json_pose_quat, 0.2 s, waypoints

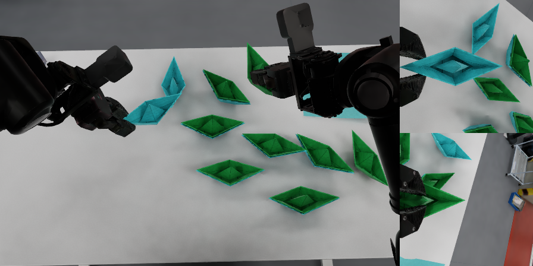R 608 -132 190, 61 25 -75, 36 -93 -1, 16. L 511 170 127, 19 -36 -91, -88 -48 1, 22. Camera 152 1 857, 42 1 -91, 1 -100 0
{"right": {"position": [0.608, -0.132, 0.190], "rotation": [0.071, -0.920, -0.171, -0.344], "gripper": 0.016}, "left": {"position": [0.511, 0.170, 0.127], "rotation": [0.109, 0.843, -0.497, 0.177], "gripper": 0.022}}

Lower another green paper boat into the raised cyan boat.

{"right": {"position": [0.515, -0.049, 0.214], "rotation": [0.151, -0.844, -0.399, -0.325], "gripper": 0.013}, "left": {"position": [0.463, 0.137, 0.126], "rotation": [0.143, 0.694, -0.691, 0.146], "gripper": 0.018}}
